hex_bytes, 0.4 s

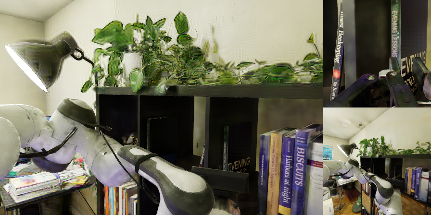R 200 242 664, 31 -25 92, 95 1 -32, 22. Camera 346, 0 7 100, 100 -1 0

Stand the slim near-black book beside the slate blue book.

8027C68528637FE80FC0B
